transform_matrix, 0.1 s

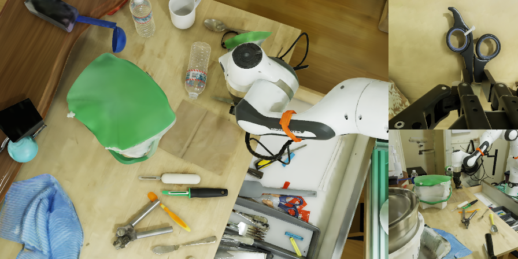R 541 -275 22, -3 0 -100, 24 97 -1, 21. Camera 614 158 1310, 4 -25 -97, -99 -11 -1
matrix: -0.971 0.239 -0.033 0.541 0.239 0.971 -0.002 -0.275 0.031 -0.010 -0.999 0.022; gripper: 0.021

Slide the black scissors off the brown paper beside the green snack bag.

matrix: -0.952 0.305 -0.007 0.540 0.305 0.952 0.004 -0.273 0.008 0.001 -1.000 0.021; gripper: 0.000
